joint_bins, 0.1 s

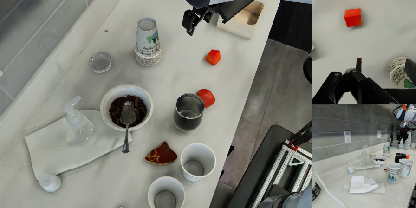R joints 8 4 -40 -126 7 135 -26, 481 -299 172, 11 -3 -99, 21 98 -1, 70. Camera 242 255 789, 27 -38 -88, -81 -58 0

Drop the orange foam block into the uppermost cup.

126 131 127 128 128 126 122 201
